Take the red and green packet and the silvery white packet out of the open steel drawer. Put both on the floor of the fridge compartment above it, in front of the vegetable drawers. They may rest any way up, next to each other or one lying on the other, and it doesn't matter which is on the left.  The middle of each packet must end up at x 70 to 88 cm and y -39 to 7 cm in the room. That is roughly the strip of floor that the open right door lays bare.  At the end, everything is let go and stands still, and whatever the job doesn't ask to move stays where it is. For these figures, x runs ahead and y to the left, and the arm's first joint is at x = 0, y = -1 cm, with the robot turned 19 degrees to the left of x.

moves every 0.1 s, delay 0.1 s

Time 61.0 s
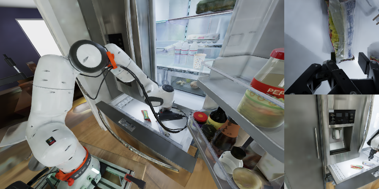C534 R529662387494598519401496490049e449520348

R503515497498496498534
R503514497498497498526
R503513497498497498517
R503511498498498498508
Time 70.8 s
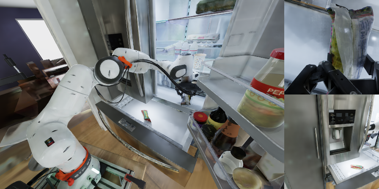C534 R580627408516599505409513539056e461540355

R507504514505500502490
R506503513506500502490
R505502513506500502490
R504503513506499502490
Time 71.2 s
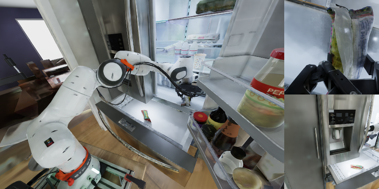C534 R580631409516599504409513539056e462543356

R504503513506499502490
R505502513506499501490
R505499512506499501490
R506497512506499501490
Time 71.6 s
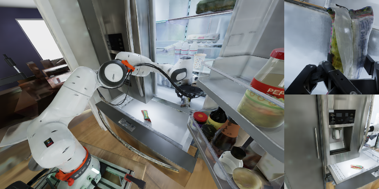C534 R580633409515599504409512540056e463544356

R506497512506499501490
R506497512506499501490
R505498512506499501490
R505498510505499501490
R503498507503499500490
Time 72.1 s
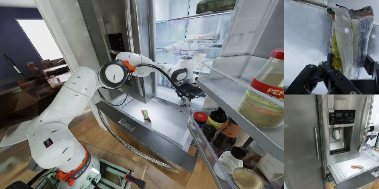C534 R581633411515599507409511541056e464545355

R502499504
R500499502
hold
hold
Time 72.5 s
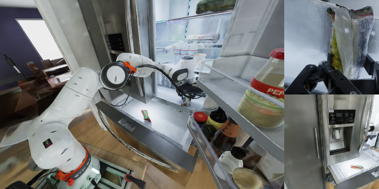C534 R582632412515598509409510540056e465546355

R498499499
R498499499
R498499499
R498499499
R498499499
R498499499
R498499499
R498499499500500501532
R498499499500500501532
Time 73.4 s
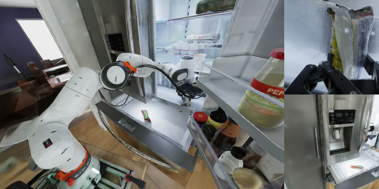C534 R582632412515598509409510540056e465546355

R498499499500500501532
R498499499500500501525
R498500498500500501517
R499500498500500501508
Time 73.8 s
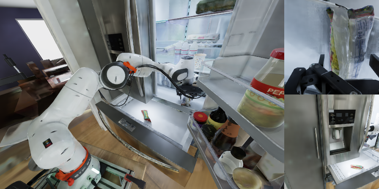C534 R582632412515598509409510540084e465546355

hold
hold
hold
hold
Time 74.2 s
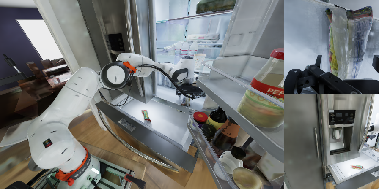C534 R581632412514599509409509540088e465545355

hold
hold
hold
hold
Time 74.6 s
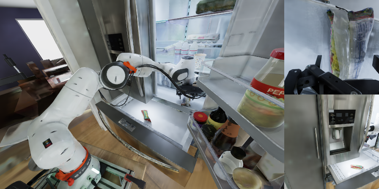C534 R582632412514599509409509540088e465545355

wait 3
R498481500
R496461499
R485444497501497501500
R476434494501495503500
R463456491502492505500
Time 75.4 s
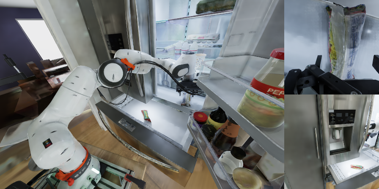C534 R580622413513598512408507539088e463541353

R453482488502490507500
R446505488503489508500
R454515491502492506500
R454518493503492506500
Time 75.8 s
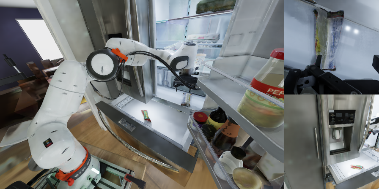C534 R570613411504599517404499530088e459530349

R454518495505491505500
R452519496507490505500
R462515495506493504500
R461516495506493503500
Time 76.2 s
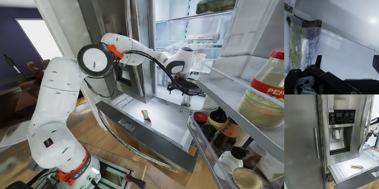C534 R557618410494598520402490519088e455524347

R460518496507493503500
R456521496508492504500
R465517496507494503500
R466519495507494503500
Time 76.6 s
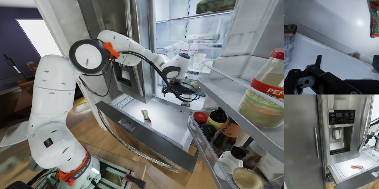C534 R545623410486596526402483510088e452520344

R465520496508493503500
R461524496509492503500
R470520496507494502500
R469522496507494502500
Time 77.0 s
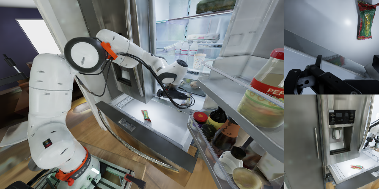C534 R535629410477592531403476499088e450517342

R468524498508494502500
R465527499509493502500
R473523498507495501500
R473525498506495501500
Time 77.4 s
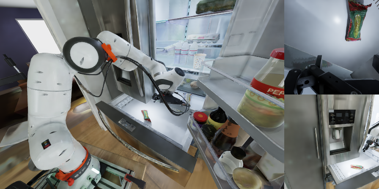C534 R524635411469588537405472489088e450517341

R472527500507494501500
R469532502508493502500
R477528500506495501500
R479532500506496501500
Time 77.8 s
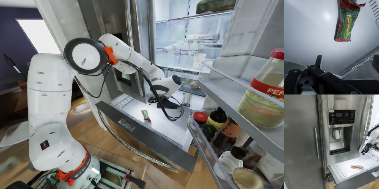C534 R514641413462583541408469478088e451517341

R478536502507495501500
R476539503508495501500
R481536501506496501500
R486535501504497500500
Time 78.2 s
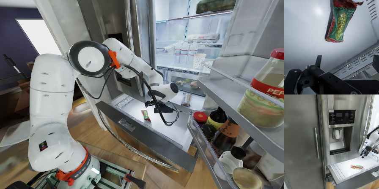C534 R506648415456577546411468469088e453519341

R490532501502498500500
R492530501502499499500
R494528501
R496526499500500499500
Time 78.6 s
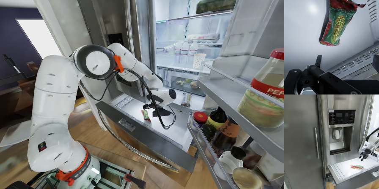C534 R500654416452574548413467464088e455522343

R498524498
R499522498500500498500
R500521498
R501521498500501498500
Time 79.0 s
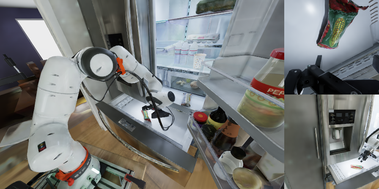C534 R498657417451572548414467461088e457524344

R501521498
R502519497
R503517496
R504514496
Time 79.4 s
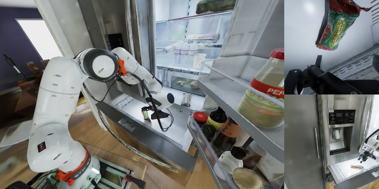C534 R497659418450571549414468460088e457525345

R505513496498502498500
R505513496498502498500
R505513496498502498500
R504511496
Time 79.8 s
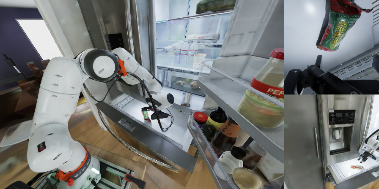C534 R497660418451572549414468461088e458525345

R502508497
R501504499
hold
hold
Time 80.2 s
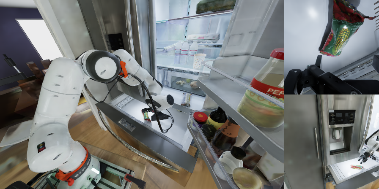C534 R498663417452573549413469462088e458526345

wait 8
R497512505
R495523509499500501500
R494528510
R494532508498501500500
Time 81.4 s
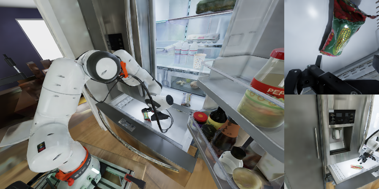C534 R497665418452573549413468462088e459527346

R495532507
R496529506
R497522505
R499519505
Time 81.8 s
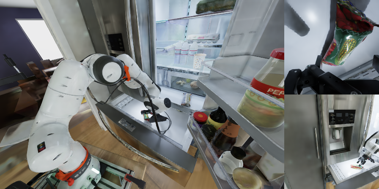C534 R494672420453573549413468464088e460531348

R499516504
R499516504
R499515504
R499515504
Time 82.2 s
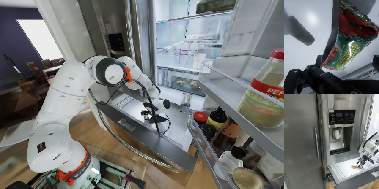C534 R494675420453573549412468464088e461533349

R499515504
R500514504
R500514504
R500511503
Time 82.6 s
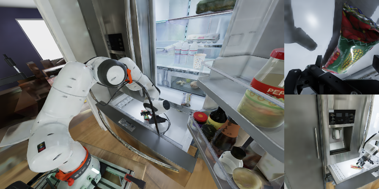C534 R493677421453573549412468464088e462534350

R500510502
R500508502
R501508502
R501507502
R500508502
R500507501
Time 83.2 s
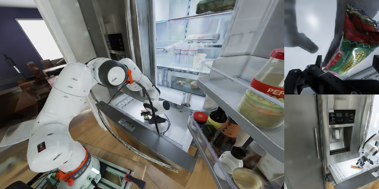C534 R493678421453573549412468464088e462535350

R500506500
R501503500
R502500499500500500460
R502499499500500500460
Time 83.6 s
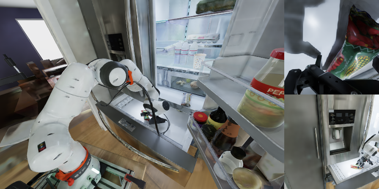C534 R493680422453574548413468464087e462537351

R501498499500500500460
R499499499500500501460
R497499498500500501460
R498500498500500501460
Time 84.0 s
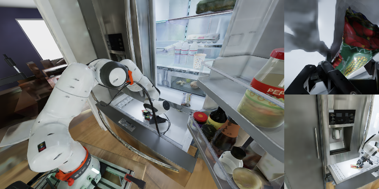C534 R494680422453574549412469464056e462537351

R497500498500500501460
R497500498500500501460
R497500498500500501460
R497500498
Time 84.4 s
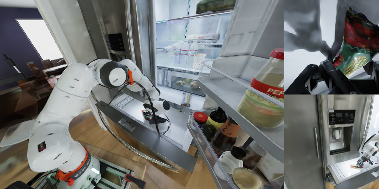C534 R494680422453574549412468464053e462537351

R497500498
R497500498
R497500498
R498500498
R498500499
R498500499
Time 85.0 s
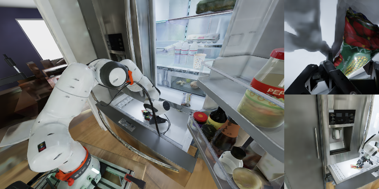C534 R494680422453573549412468464053e462536351

R498500499
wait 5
R509486492498503499490
R518473484497506498490
R529456474496511497490
R539440469496515496490
R542427467496517495490
R531440476498513496490
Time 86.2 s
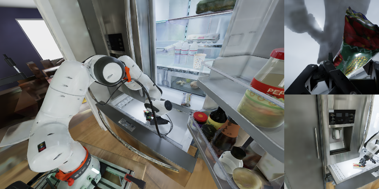C534 R500673414458576550409468473053e460530347

R528440474498514496490
R526439473498515496490
R529433470498517495490
R530424474499518495460
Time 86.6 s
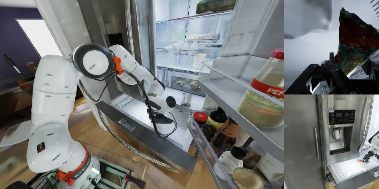C534 R509658406467577554406470486049e455519340

R530417479500519495460
R531414493501520496460
R533415505502520496490
R535431517501518497490
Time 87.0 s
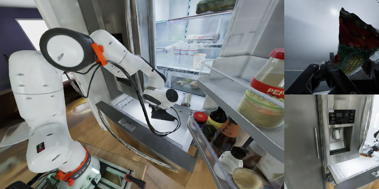C534 R517638401480577561404473503049e447509331

R536447524500517498490
R538461529499515499490
R533473526499511499490
R538478530499511499490
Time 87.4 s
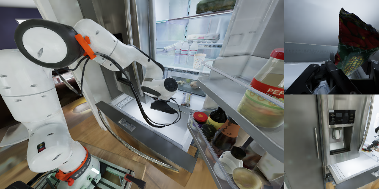C534 R524624407489576564405473517049e442505327

R543482534499512499490
R549483540500513499490
R543486536500511499490
R545488539500511499490
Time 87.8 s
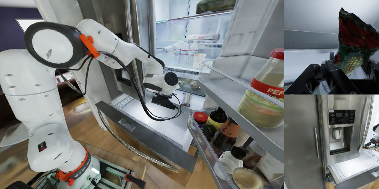C534 R530620414494576565408471525049e443507330

R547489541501512499490
R551488545501513500490
R544488539501511499490
R545492541502511499490
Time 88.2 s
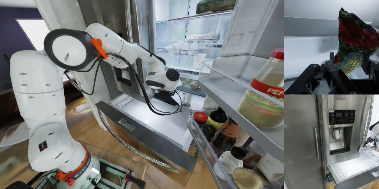C534 R538619422499576565411470534049e446511335

R546496541502511499490
R547498542502511499490
R540497535502509499490
R535502530502508498490
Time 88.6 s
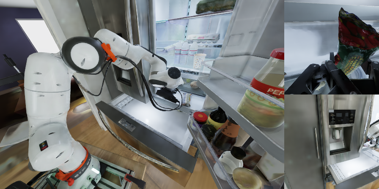C534 R545621430503576565414468540049e450516340

R530505524502506498490
R527505521503506498490
R525502519503505498490
R523500517503505498490
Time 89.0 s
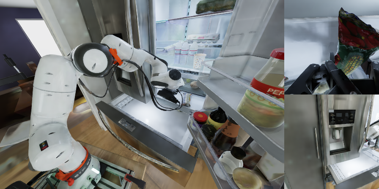C534 R548626434504576565416468543049e454521344

R521497515503504497490
R520496514503504497490
R520495513503503497490
R519495512503503497490
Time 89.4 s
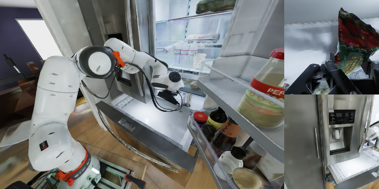C534 R549629435505576565416467544049e455523345

R519497511503503497490
R518498511503502497490
R518498510502502497490
R517498510502502497490
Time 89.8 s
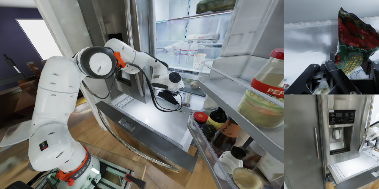C534 R550630436505575566417467544049e455524345

R517498509502502497490
R517498509502502497490
R517497509502502497490
R515497508501502497490
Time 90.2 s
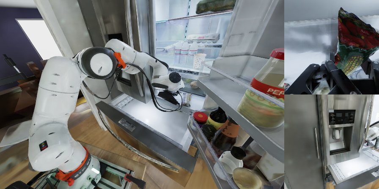C534 R551630437506575566417467545048e456524346

R511497506
R507497504
R503497502
R501497500
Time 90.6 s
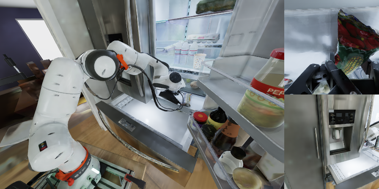C534 R554630438508574566417469545048e457526346

R499497499
R498497499
R498497499
R498497499
R498497499
R498497499
R498497499
R498497499
R498497499
R498497499500500501540
R498497499500500501540
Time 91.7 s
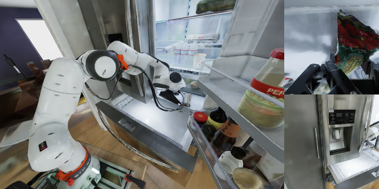C534 R554630438509574566417469546048e458526346

R498498499500500501540
R497500499500499501533
R497503498500499501525
R497505498500499501516
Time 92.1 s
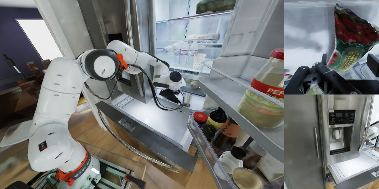C534 R555628439509574567417469546076e457526346

R497505498500499501507
R497504499
R498502500
hold
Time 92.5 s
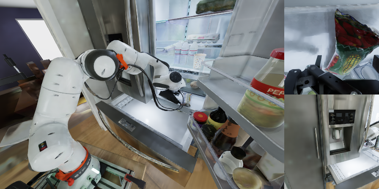C534 R554629438509574567417468546088e457526346

hold
hold
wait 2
R499481493
R497462486
